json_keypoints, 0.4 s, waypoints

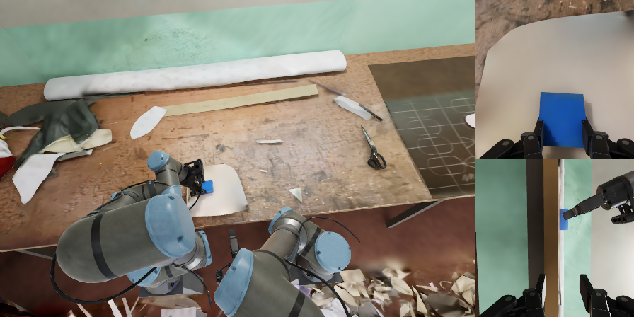R 131 24 6, 99 15 1, -1 0 100, 44. L 338 140 26, 4 -42 -91, -99 -10 0, 44. Camera -128 -5 1039, 51 -1 -86, -6 -100 -2
{"right": {"points": [11.8, 6.7, 4.7, 130.8, 24.1, -26.4, 130.2, 24.2, 37.8]}, "left": {"points": [332.6, 190.0, 135.4, 305.7, 136.6, 26.5, 369.6, 143.2, 26.4]}}

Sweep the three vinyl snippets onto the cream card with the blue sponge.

{"right": {"points": [11.7, 6.6, 4.8, 130.7, 24.1, -26.3, 130.2, 24.2, 37.5]}, "left": {"points": [348.9, 192.2, 162.4, 341.7, 140.9, 53.5, 365.2, 143.2, 53.4]}}
